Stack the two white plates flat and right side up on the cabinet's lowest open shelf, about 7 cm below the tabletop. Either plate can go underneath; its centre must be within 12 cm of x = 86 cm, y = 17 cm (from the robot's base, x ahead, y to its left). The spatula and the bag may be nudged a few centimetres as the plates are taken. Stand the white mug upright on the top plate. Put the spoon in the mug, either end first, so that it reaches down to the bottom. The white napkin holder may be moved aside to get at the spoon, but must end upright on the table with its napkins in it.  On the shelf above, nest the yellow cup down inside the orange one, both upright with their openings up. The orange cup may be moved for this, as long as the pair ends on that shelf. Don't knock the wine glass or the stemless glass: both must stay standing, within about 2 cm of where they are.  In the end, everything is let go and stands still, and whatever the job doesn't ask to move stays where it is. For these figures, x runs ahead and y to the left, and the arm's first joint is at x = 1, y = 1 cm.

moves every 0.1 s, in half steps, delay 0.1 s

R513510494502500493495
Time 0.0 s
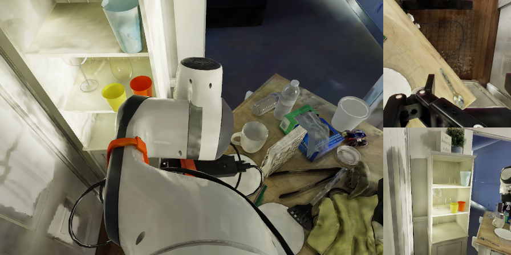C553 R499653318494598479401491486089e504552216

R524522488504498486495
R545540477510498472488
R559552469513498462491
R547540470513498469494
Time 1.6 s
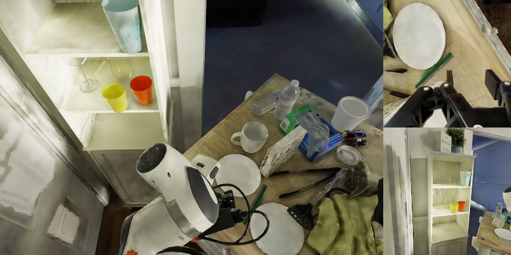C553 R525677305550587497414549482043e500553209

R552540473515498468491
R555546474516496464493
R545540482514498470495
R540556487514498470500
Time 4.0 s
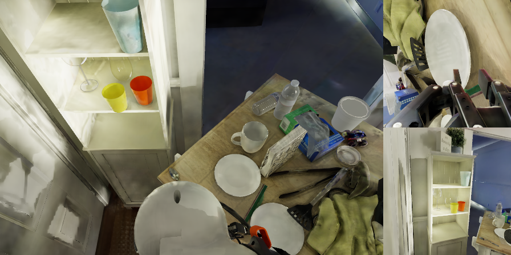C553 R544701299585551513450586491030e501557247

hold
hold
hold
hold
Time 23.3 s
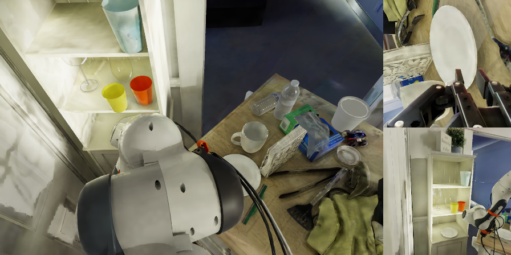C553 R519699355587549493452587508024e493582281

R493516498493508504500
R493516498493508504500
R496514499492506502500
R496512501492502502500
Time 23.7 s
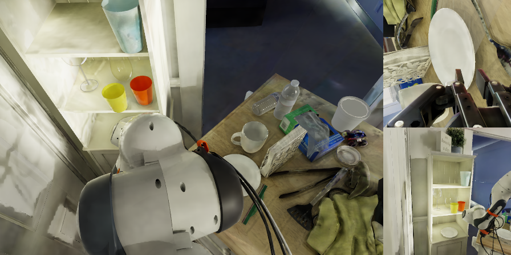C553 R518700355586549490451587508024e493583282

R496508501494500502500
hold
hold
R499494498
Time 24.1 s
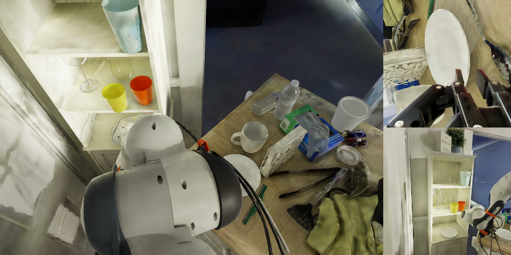C553 R518702355586550488451587507024e493584283

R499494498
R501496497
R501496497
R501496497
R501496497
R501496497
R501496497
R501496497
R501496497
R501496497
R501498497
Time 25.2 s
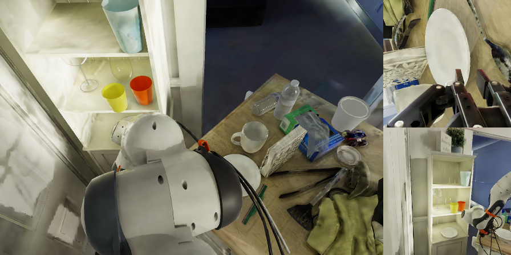C553 R518702355586550488451587506024e493584283

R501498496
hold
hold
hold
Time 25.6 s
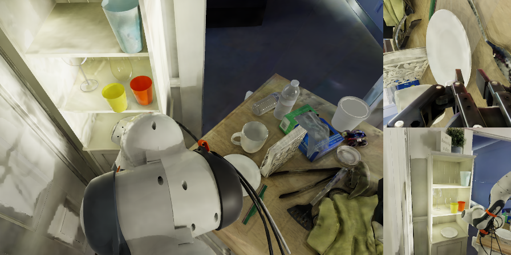C553 R518701355586550488451587506024e493584283

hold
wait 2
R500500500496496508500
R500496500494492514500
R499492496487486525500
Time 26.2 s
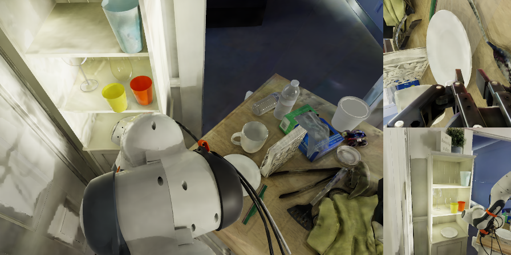C553 R518701355586550488450586505024e494583282

R500484492482482535500
R500478487479480540500
R502474485478478543500
R501474483478476543500
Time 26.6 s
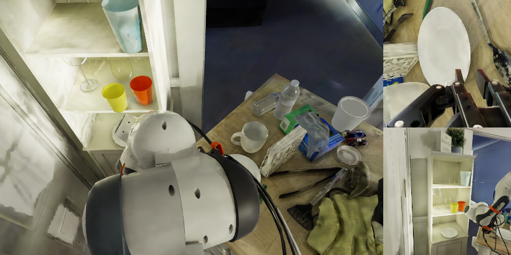C553 R517700354578562490437577493024e498577277

R498476482478474543500
R498482480478474543500
R497486476476474543500
R497490476476474543500
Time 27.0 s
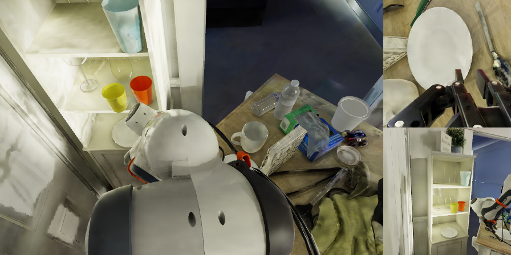C553 R518696352564576489424560477024e503570270

R497492476478474543500
R495494477478474543500
R495494477478474543500
R495494477480476542500
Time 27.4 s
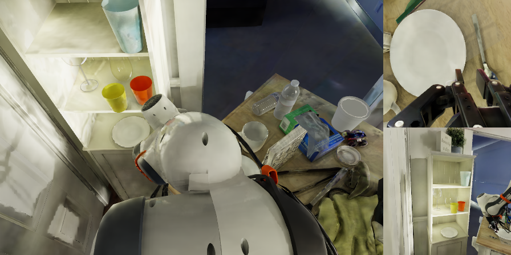C553 R518695348547587485417539461024e507566264

R496494480481476540500
R496496487487482531500
R494496489486482530500
R493496490487482531500
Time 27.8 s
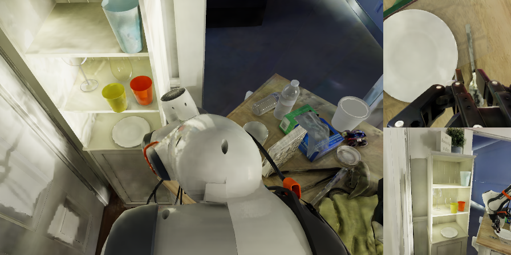C553 R518694345532593480416518449024e510564260

R493498492489484526500
R496496495490488522500
R496494495491490518500
R495494497493492513500
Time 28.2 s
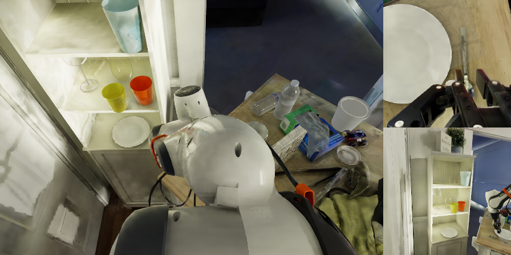C553 R518694343522595477418505443024e511563259

R496494501496496508500
R497494503
R497494503
R497494503
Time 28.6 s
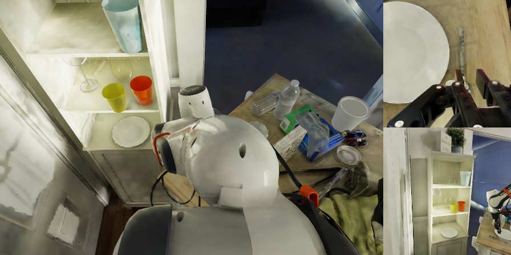C553 R517694342519595476419501441024e512563259

R497494503
R499494504
R499494504
R500496506
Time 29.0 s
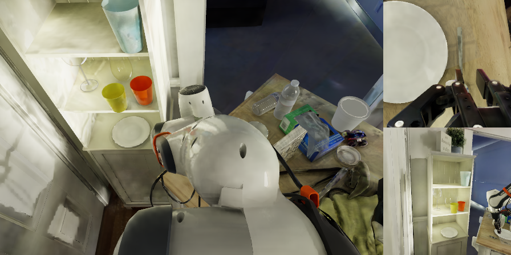C553 R517694342518595475419500441024e512563259

R499498504
hold
hold
hold
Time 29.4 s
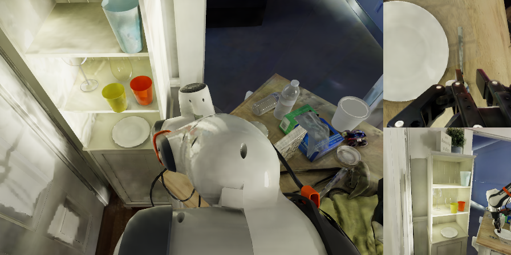C553 R517693343518595475419500441024e512563259

R500504500
R500504500
R500504500
R500504500
R500504500
R500504500
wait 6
R499516503503500495500
R496534501507500489500
R496552501508500487500
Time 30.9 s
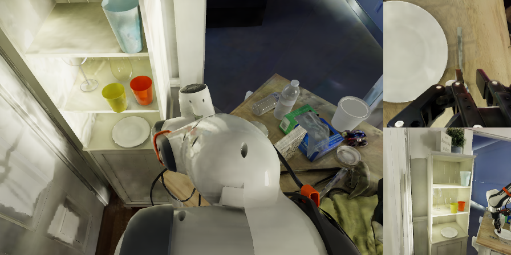C553 R517694342518595475419500441024e512564260

R496564501512500484500
R497562499510500486500
R500556500507500489500
R503544501506502492500
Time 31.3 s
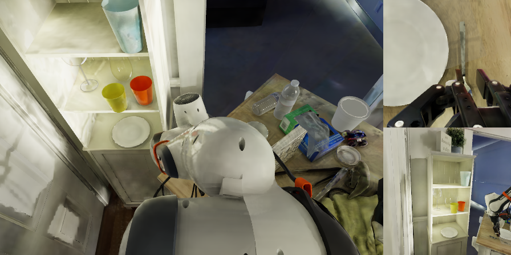C553 R516702342522595477420504440024e513566263

R506536505506502494500
R506530505506502494500
R504526505506500494500
R502522506506500494500
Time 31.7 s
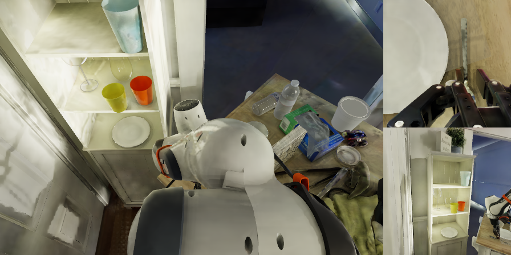C553 R517707342522595478420505441024e514568265

R502520506505500494500
R502518506504500492500
R502518506504500492500
R500516508506502494500
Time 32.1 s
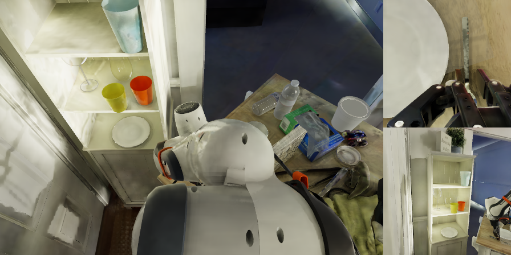C553 R517709342522595477420505440024e515569267

R500514508506502494500
R503512510506502494500
R502508508506500494500
R502508508505500494500
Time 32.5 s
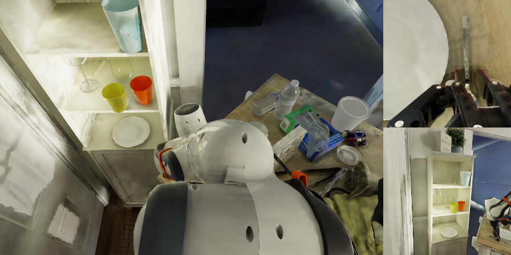C553 R517710342522595478420505441024e515569267

R502508508505500494500
R502508506505500494491
R500508506505500494491
R501508502503500497488
R502502499503502497494
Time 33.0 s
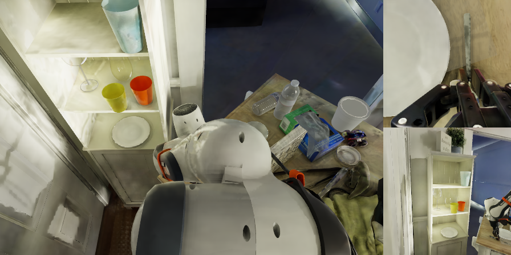C553 R517710343524595479420507440014e514569268

R502502499503502497487
R499500498501500497491
R499500498501500497493
R499500498501500497493
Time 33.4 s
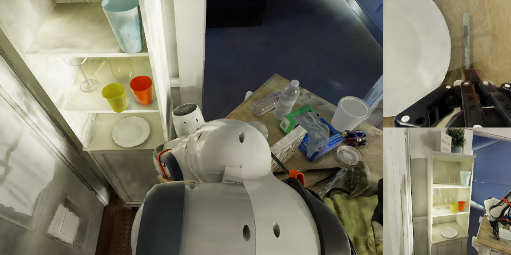C553 R517710343524595479420508441007e514569268

R499500498501500497494
hold
hold
hold
R501500496
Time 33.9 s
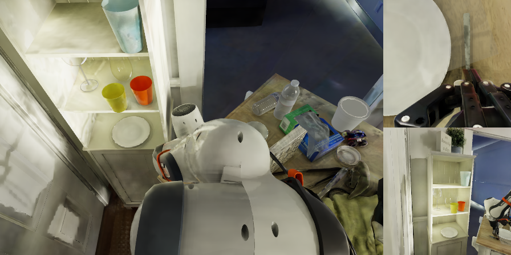C553 R517710343525595480420508441007e514569268

R501500496
R501500496
R498476494
R496450493
R501412496504508499494
R504376499506516500494
R513374502510528499494
